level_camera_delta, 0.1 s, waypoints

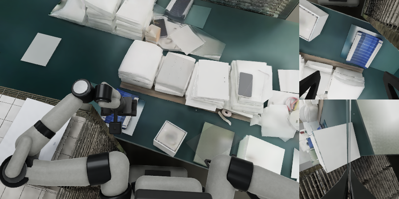R 277 1091 123, -59 54 60, 28 84 -47, 2. L -117 823 286, 5 100 1, -100 4 3, 89. Camera 1212, 0 92 39, 100 0 0

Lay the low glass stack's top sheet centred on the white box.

R503490505501500499498
